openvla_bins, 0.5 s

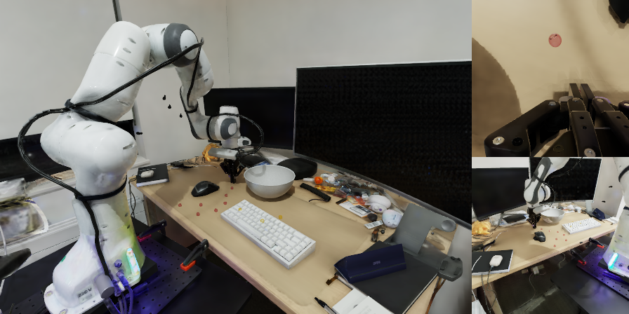R -12 110 1135, 4 94 34, -86 -14 49, 8. Camera 503, -4 -94 -34

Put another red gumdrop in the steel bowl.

137 86 104 128 128 128 1
